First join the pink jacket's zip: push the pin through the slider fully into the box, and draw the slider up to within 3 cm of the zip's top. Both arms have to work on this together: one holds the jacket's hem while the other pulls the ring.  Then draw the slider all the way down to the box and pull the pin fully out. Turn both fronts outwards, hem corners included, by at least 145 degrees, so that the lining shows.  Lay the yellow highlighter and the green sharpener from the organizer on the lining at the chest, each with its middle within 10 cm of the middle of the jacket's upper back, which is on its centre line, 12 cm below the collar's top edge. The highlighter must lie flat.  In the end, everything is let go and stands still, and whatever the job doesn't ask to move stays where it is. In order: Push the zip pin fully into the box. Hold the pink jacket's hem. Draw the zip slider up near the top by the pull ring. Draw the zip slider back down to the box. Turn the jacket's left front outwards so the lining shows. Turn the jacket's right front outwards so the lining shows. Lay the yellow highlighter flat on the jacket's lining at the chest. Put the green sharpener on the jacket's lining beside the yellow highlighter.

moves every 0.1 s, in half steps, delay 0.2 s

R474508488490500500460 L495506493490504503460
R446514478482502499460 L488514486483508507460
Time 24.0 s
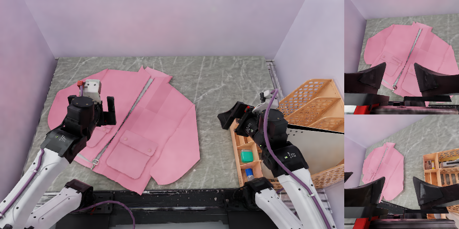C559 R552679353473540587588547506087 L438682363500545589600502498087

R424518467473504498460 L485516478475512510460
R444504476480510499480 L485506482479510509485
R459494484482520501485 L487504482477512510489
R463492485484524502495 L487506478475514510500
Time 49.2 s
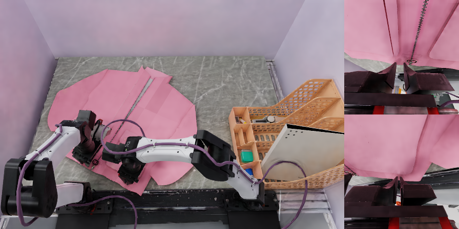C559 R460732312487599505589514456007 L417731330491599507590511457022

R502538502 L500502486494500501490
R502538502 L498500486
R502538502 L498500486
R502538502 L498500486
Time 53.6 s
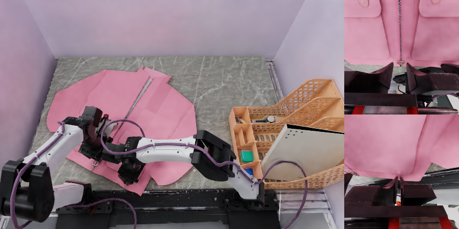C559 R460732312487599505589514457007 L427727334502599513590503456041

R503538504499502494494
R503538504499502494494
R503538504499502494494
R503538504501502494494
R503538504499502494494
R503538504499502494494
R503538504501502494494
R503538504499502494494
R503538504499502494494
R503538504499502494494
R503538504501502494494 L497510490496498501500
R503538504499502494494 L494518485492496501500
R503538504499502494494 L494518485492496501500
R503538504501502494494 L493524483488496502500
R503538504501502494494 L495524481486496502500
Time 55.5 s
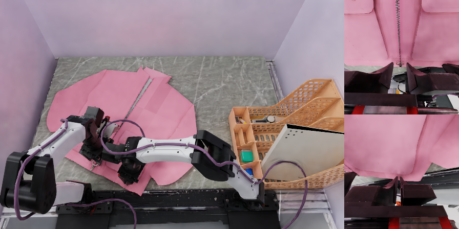C559 R460732312487599505589514457007 L427729332501600506590501456041

R503538504501502494494 L495522481488496502500
R503538504499502494494 L495518483492496501500
R503538504499502494494 L496514484494496501500
R503538504501502494494 L496512486
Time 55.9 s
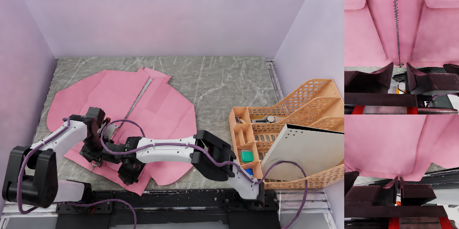C559 R460732312487599505589514457007 L427731331500600501590500456041

R503538504499502494494 L496512486496496501460
R503538504499502494494 L496512486496496501460
R503538504499502494494 L496512488496496501472
R503538504501502494494 L496510486496496501476
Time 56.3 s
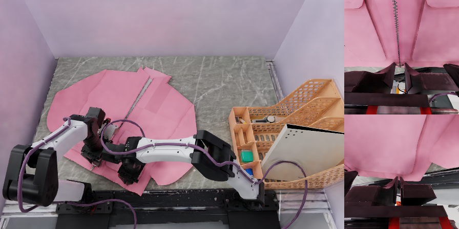C559 R460732312487599505589514457007 L427731331500600500590500456025

R503538504501502494494 L496508488496496501476
R503538504499502494494 L497506490498496500476
R503538504499502494494 L496506488
R503538504499502494494 L496506488
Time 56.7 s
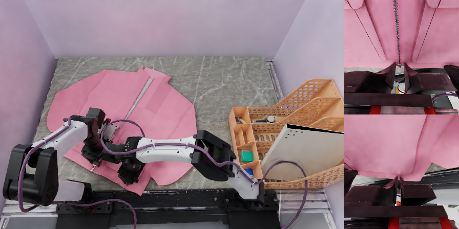C559 R460732312487599505589514457007 L427732331500600501590500456025

R503538504501502494494 L496506486
R503538504501502494494 L496506486
R503538504499502494494 L496506486
R503538504499502494494 L496506486
R503538504499502494494 L496506486
R503538504499502494494 L496506486
R503538504501502494494 L500498500
R503538504499502494494 L504492514500498500490
R503538504499502494494 L516490538504498497490
R503538504501502494494 L526490563510498497490
R503538504501502494494 L538488587517498493490
R503538504499502494494 L550484614529498490490
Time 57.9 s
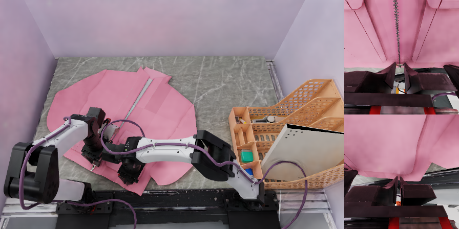C559 R460732312487599505589514457007 L427732331500600497590499457025

R503538504499502494494 L553484621535500489490
R503538504499502494494 L565482648544498483490
R503538504499502494494 L557482633544500483490
R503538504501502494494 L559482637544500483490
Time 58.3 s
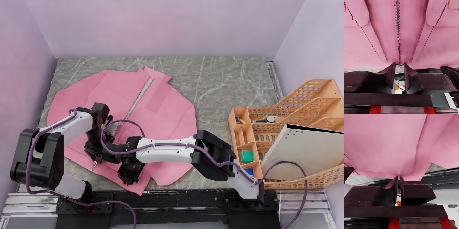C559 R460732312487599505589514456007 L430732337499600496591499458025

R503538504499502494494 L553482625542502486490
R503538504499502494494 L557480637542502486490
R503538504499502494494 L560480645542502486490
R503538504501502494494 L557480639540502486490
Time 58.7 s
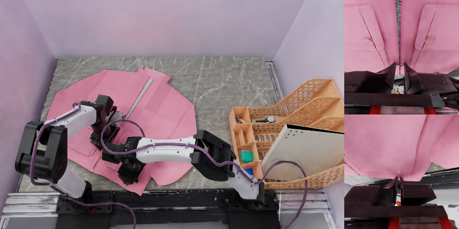C559 R460732312487599505589514456007 L435732347504600504591498459025

R503538504499502494494 L558480641543502487490
R505538503499502494494 L558478643543502487490
R503538504499502494494 L553480634541502490490
R503538504501502494494 L553480638541500490490
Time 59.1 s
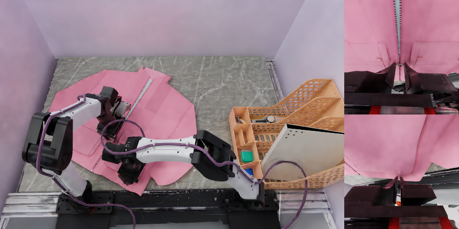C559 R460732312487599505589514456007 L441731359509599512591497459025

R503538504501502494494 L553480640541500490490
R505538503499502494494 L550480632539500492490
R503538504499502494494 L553478636539502490490
R505538503499502494494 L553478636541502492490
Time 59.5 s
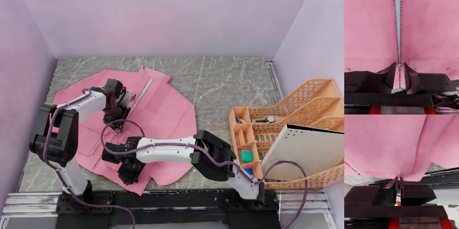C559 R460732312487599505589514456007 L447731372514597520591496459025

R505538503499502494494 L548478630539500492490
R505540503499502494494 L551478634539500492490
R505540503499502494494 L551478636541500492490
R505540503499502494494 L548478628537500492490
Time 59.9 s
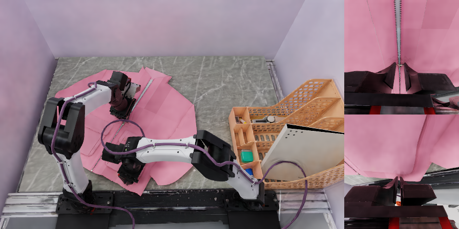C559 R460732312487599505589514456007 L452730383517595528591496458025

R503540504499502494494 L550478630539500492490
R505538503499502494494 L550478630537500492490
R503538504499502494494 L545478623537500492490
R505540503499502494494 L545478625537500492490
